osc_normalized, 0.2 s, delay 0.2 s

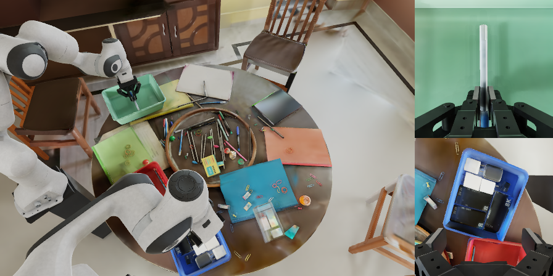R 332 -305 317, 0 0 -100, -100 -2 0, 85. L 553 466 45, -5 -20 -98, -97 25 0, 8. Camera 242 -466 1122, 35 38 -86, 74 -67 0

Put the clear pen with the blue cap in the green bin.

[0.000, 0.000, 0.000, 0.000, 0.000, 0.000, -1.00, 0.000, -0.002, 0.000, 0.000, 0.000, 0.000, 1.00]
